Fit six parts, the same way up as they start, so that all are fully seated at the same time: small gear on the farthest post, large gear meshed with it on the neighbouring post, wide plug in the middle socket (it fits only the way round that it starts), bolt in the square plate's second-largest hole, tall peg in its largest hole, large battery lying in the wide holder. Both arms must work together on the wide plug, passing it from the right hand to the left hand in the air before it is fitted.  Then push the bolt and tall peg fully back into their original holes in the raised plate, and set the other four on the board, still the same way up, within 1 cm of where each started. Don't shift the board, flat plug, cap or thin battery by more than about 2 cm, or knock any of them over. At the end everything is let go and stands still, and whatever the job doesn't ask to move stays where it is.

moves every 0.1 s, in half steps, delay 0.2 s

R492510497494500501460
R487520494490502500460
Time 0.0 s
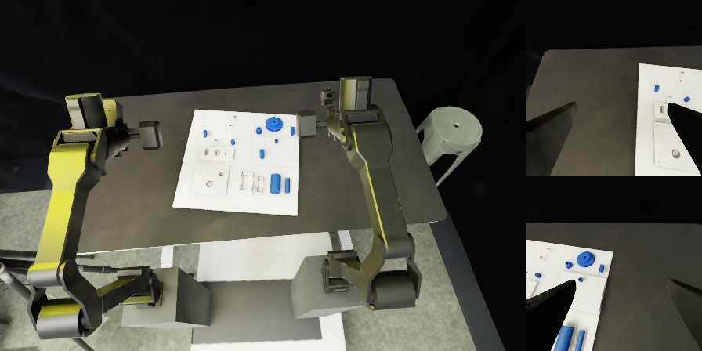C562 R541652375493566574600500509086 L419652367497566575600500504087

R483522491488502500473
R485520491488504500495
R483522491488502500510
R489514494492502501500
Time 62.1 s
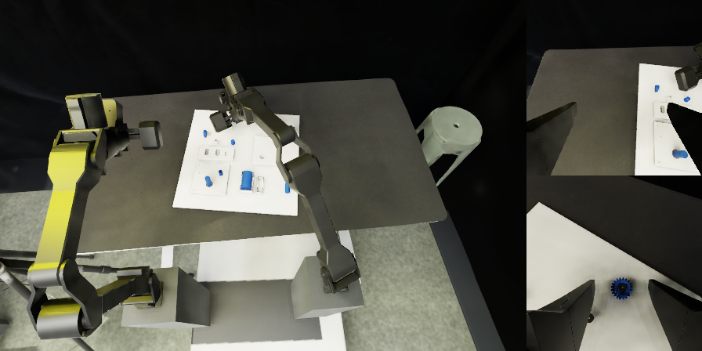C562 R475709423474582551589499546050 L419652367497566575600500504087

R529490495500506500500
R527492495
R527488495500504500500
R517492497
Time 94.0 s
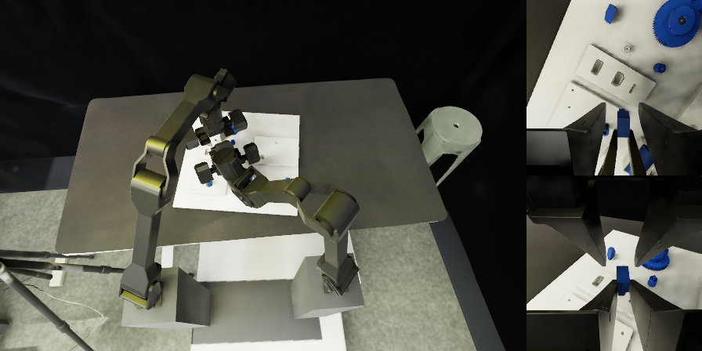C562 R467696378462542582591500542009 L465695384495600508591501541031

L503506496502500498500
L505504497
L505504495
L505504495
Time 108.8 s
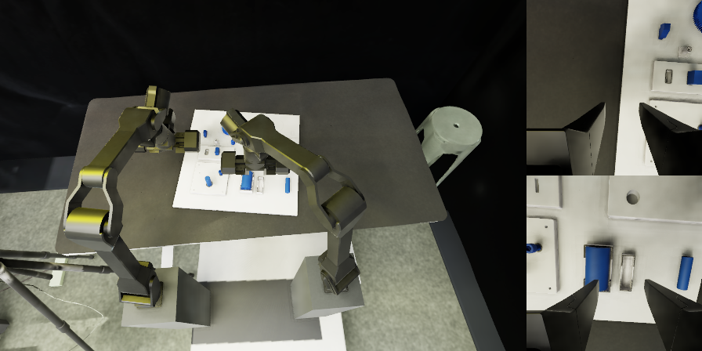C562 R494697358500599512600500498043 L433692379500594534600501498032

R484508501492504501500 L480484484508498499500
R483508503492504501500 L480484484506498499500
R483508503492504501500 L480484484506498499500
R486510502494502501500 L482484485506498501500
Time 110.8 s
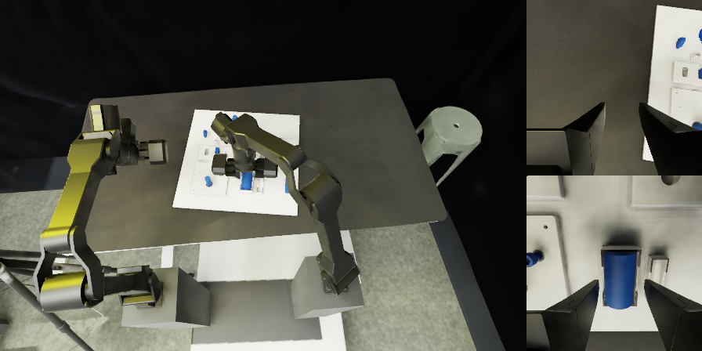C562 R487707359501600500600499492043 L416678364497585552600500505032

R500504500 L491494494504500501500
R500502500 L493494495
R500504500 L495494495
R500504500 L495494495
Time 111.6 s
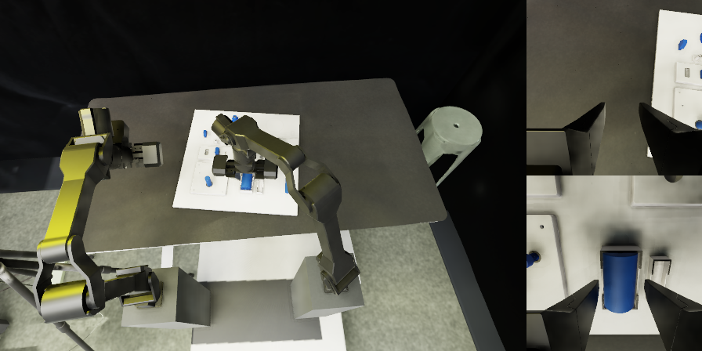C562 R487709359501600500600499492043 L413675362497583555600500506032

R500504500 L493492495
R502504500 L493494495502500500500
R502504500 L493492495
L496496497
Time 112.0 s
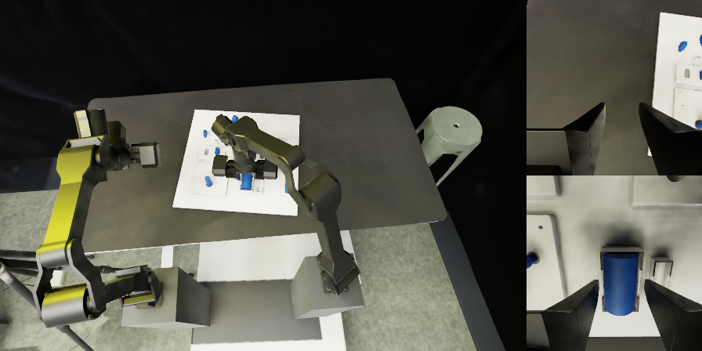C562 R487709359501600500600499492043 L412674361497583556600499506032

L500496500
hold
hold
hold
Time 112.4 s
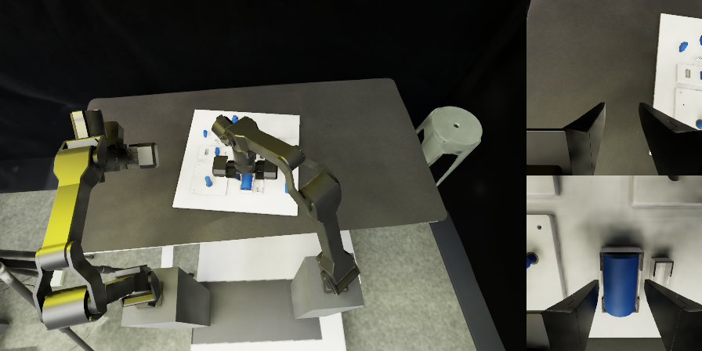C562 R487710359501600500600499492043 L412674361497583556600500506032

hold
R498500500500500502495
R500500500500500500495
R500500500500500500493
R500498502500500500493
R500500500500500500493
R500500500500500500493
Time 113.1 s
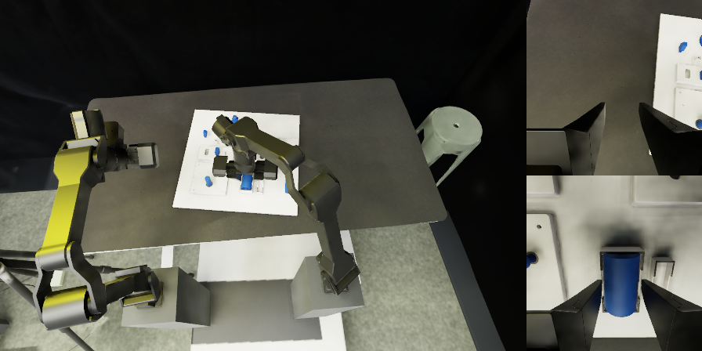C562 R487710359500600499600500492034 L412674361497583556600500506032

R500502500500500500495
R500500500500500500495
R500500498500500500507
hold
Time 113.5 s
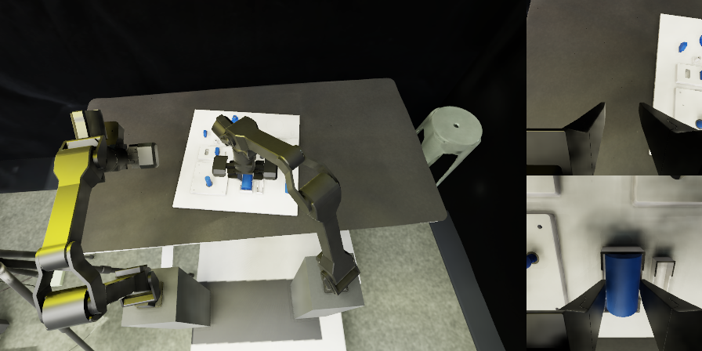C562 R487710359500600499600500492030 L412674361497583556600500506032

hold
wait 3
R500484500500500500490
R500468498
R506458499
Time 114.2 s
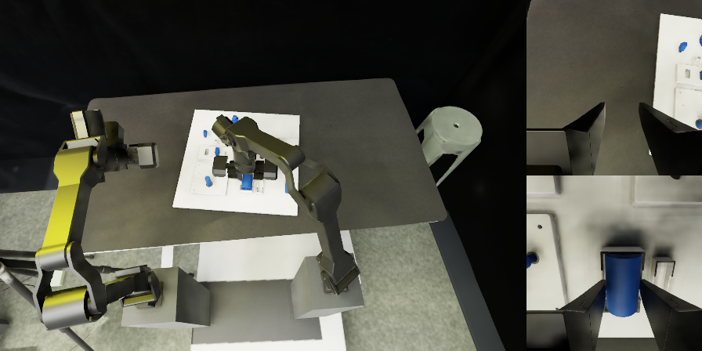C562 R487709359500600500600500492030 L412674361497583556600500506032

R514458498502500500484
R523474498502498500492
R527488497500498500492
R529496497500500500492
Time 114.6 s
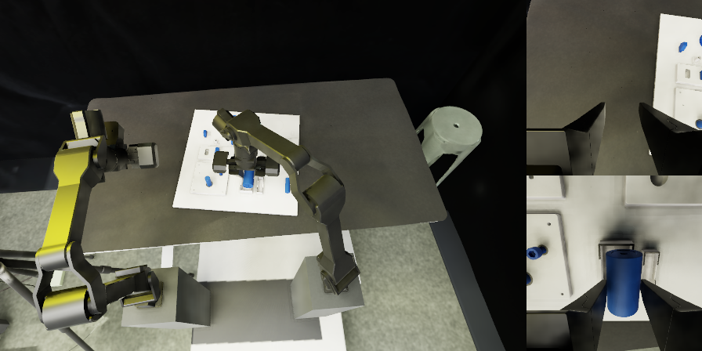C562 R489702358500600500600500492028 L412674361497583556600500506032

R529496499
R529496497
R523496498
R523500498
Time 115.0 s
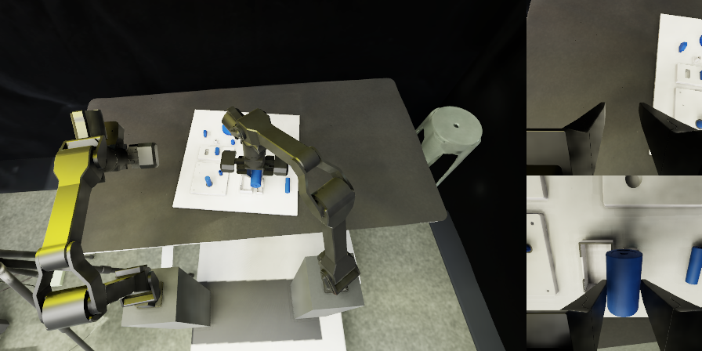C562 R495701358500600499600500492028 L412674361497583556600500506032

R527504499500498500490
R529504497
R527504497
R525506498
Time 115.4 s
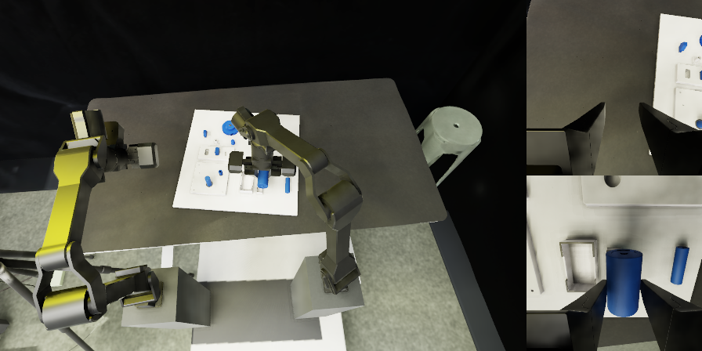C562 R500702357500600499600500492028 L412674361497583556600500506032

R520504500
R518502499
R512500500
R508506499502498500490
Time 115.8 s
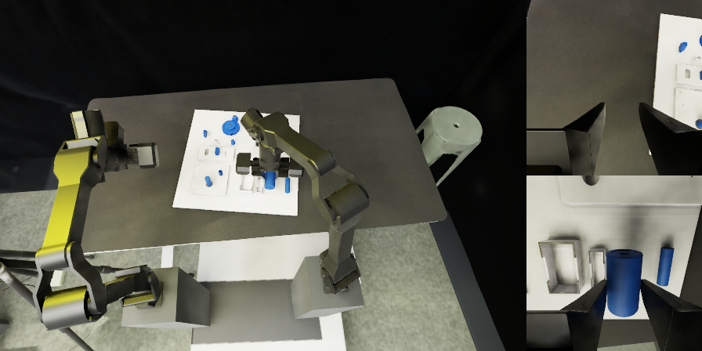C562 R505702357500600499600500493028 L412674361497583556600500506032

R508510499
R508510499
R508508501
R506508501
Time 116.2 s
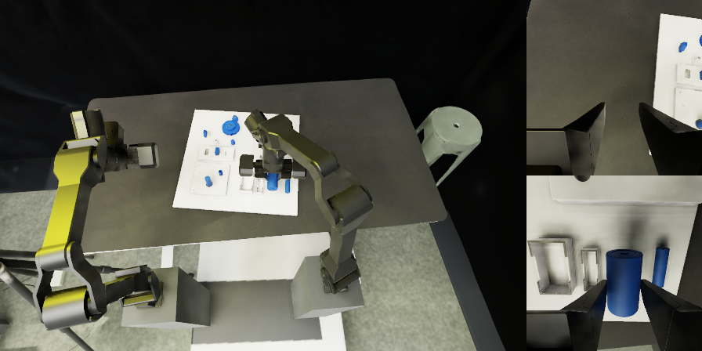C562 R507704356500600500600500494028 L412674361497583556600500506032

R506508499
R506508499
R506506499
R504504501
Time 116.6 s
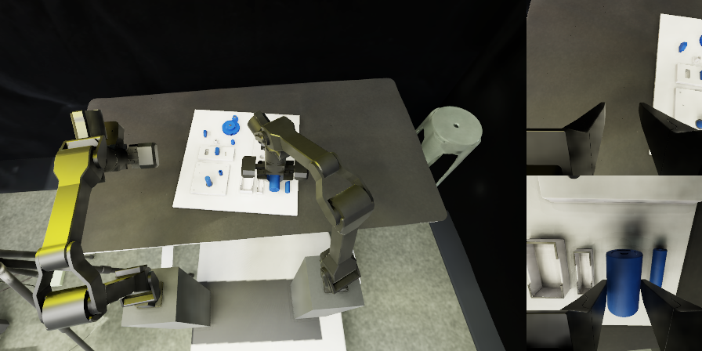C562 R508706356500600500600500494028 L412674361497583556600500506032

R502504502
R500508502
R500508500
R500510500
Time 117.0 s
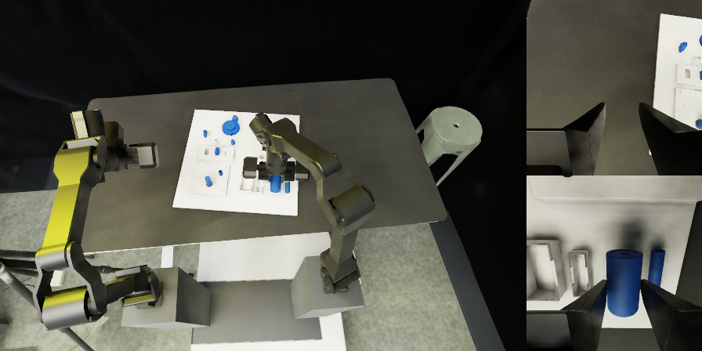C562 R509707356500600500600500493028 L412674361497583556600500506032

R500508500
R500506502
R500506502
R500508500
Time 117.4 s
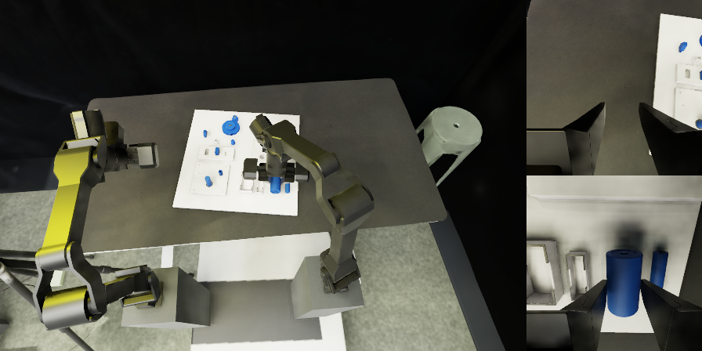C562 R509709356499600500600500494028 L412674361497583556600500506032

R500506500
hold
hold
hold
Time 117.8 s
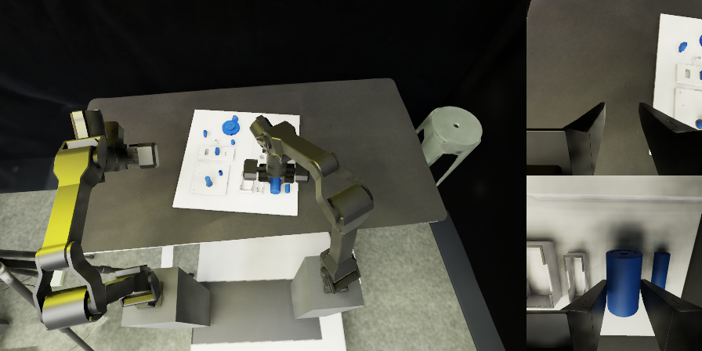C562 R509710356499600500600501493028 L412674361497583556600500506032

R500500500498498500518
R498498500500498500518
R498500500500500500513
hold
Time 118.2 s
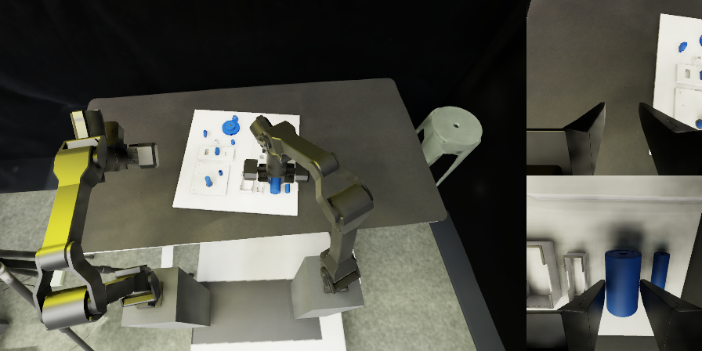C562 R509710356500600500600500494040 L412674361497583556600500506032

R498474500
R498448500504498501500
R473442501511486504500
R449452503517474507500
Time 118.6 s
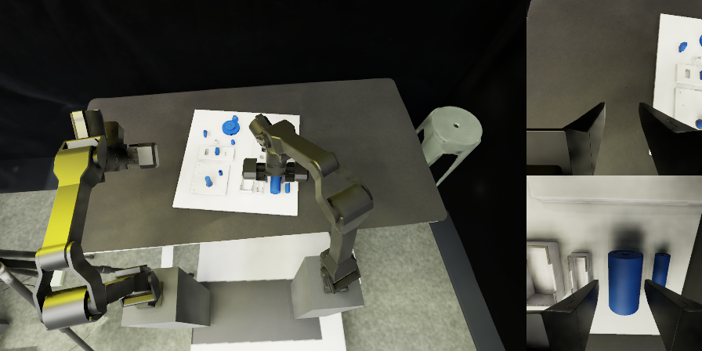C562 R509705356499600500600501494043 L412674361497583556600500506032

R449470503515476507500
R465484502511482504500
R473492501508486501500
R471490503508486503500
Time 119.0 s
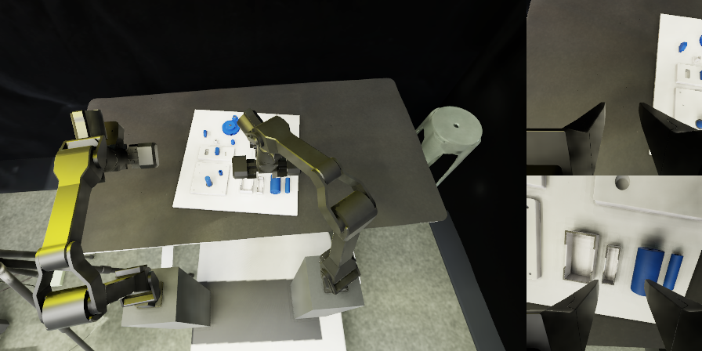C562 R500699356494600508600505508043 L412674361497583556600500506032

R477492502508488503500
R477494502508488503500
R473494501508486503500
R469494501509484504500
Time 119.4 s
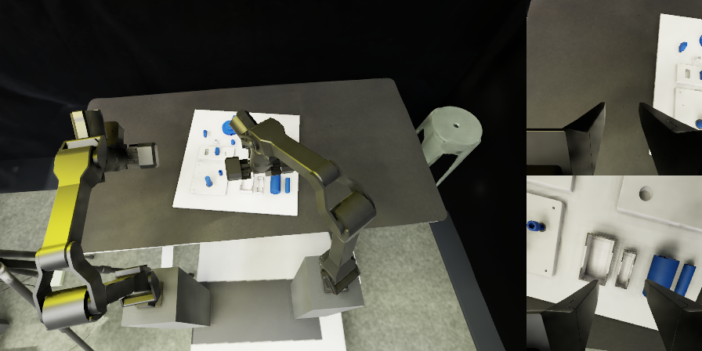C562 R496698357491599513598506517043 L412674361497583556600500506032

R469494501509484504500
R478494500508490501500
R480496500508490501500
R475496502508486503500
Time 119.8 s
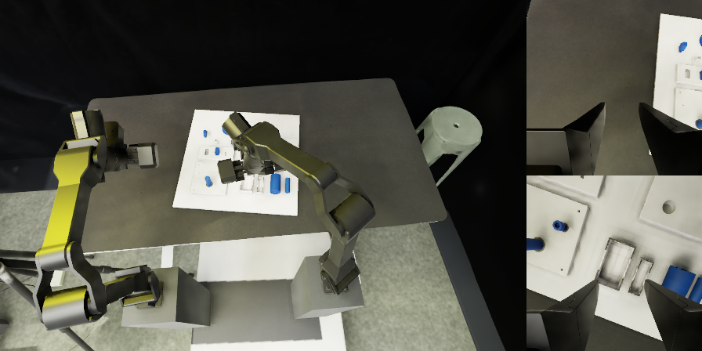C562 R490697357487598517596508528043 L412674361497583556600500506032

R469496503509484504500
R469496501509484504500
R478498500506490501500
R477498502506490501500
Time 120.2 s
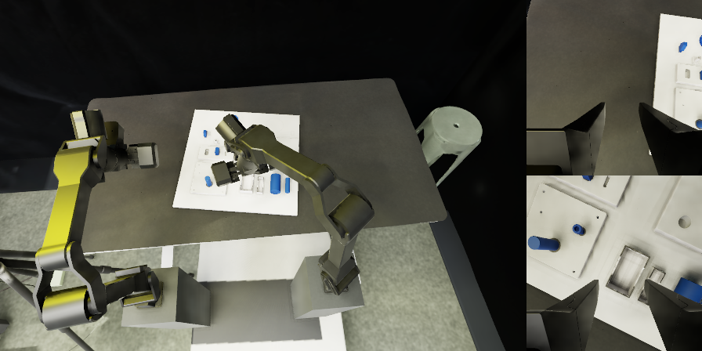C562 R484696357483596522592508538043 L412674361497583556600500506032

R473498501508486503500
R469496501509484504500
R469498501509484504500
R478500500508490503500
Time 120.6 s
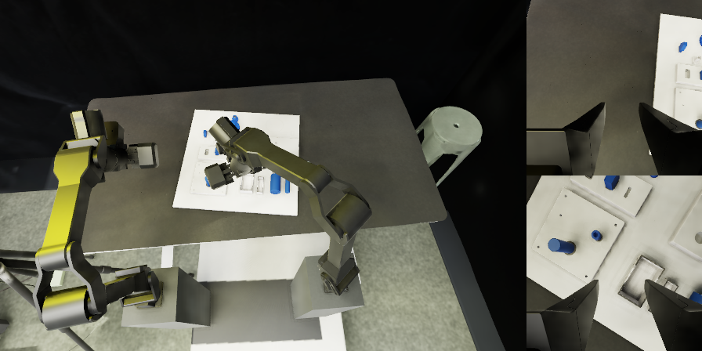C562 R480696358479595524589508545043 L412674361497583556600500506032

R478500500508490503500
R475500502508488501500
R471500503508484501500
R469498503509484504500
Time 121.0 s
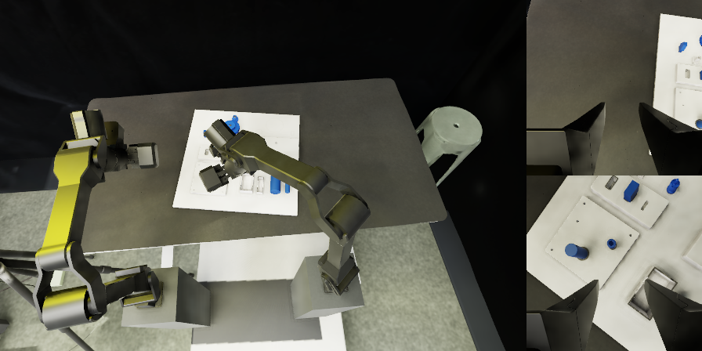C562 R475696358475593528585507553043 L412674361497583556600500506032

R478498500508490503500
R478500500508490503500
R474502499508486501500
R469504501508484503500
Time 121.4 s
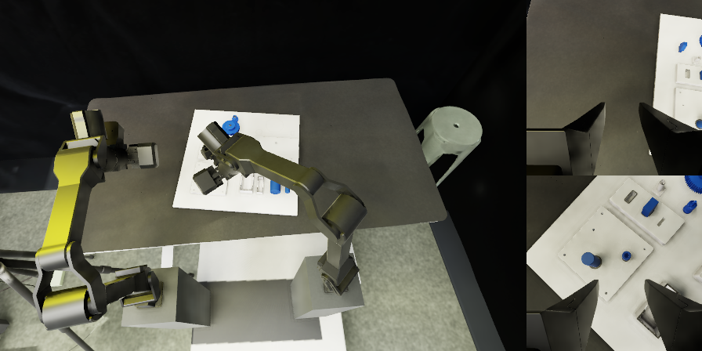C562 R470696358470590530579506561043 L412674361497583556600500506032

R469500503509484504500
R478500500508490503500
R480504500506490501500
R473508501508488501500
